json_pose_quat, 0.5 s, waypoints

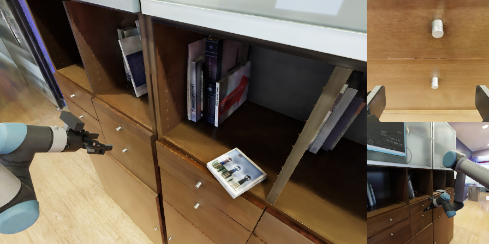R 668 44 -95, 76 0 -65, 0 -100 0, 85. Camera 458 -510 430, 59 49 -64, 64 -77 0
{"arm": {"position": [0.668, 0.044, -0.095], "rotation": [0.001, -0.907, 0.000, -0.421], "gripper": 0.085}}

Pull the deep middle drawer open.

{"arm": {"position": [0.680, 0.042, -0.121], "rotation": [-0.002, -0.913, -0.002, -0.409], "gripper": 0.035}}
